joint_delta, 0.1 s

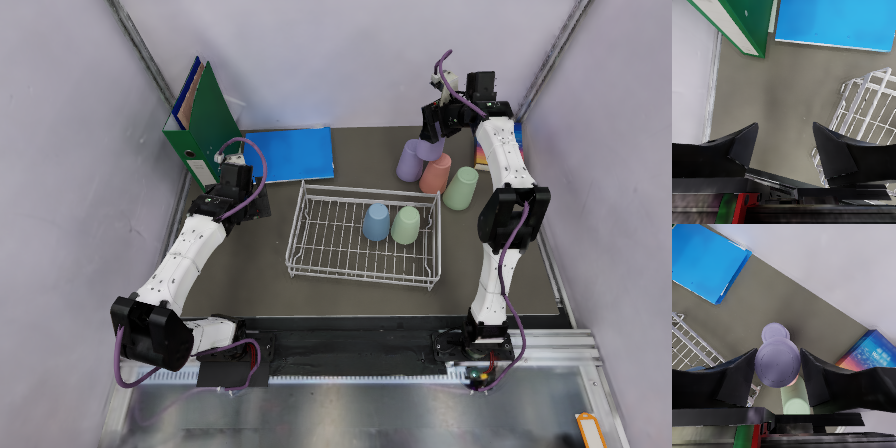R joints 1 123 124 -44 -26 -22, 557 -234 215, 64 46 -62, 56 -82 -3, 67. L joints -14 71 62 -41 -21 -19, 315 282 182, 65 21 -73, 25 -97 -6, 86. Camera -163 8 944, 49 4 -87, 0 -100 -4

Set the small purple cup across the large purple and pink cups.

R501485505500491497474
